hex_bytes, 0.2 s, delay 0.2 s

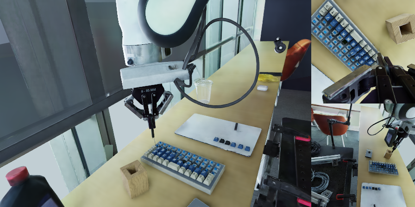R -35 263 454, 0 100 1, -98 1 -20, 8. Camera 450, -4 41 91, 100 9 0

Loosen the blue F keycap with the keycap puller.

8488F97FB7F77EF6F3FFF
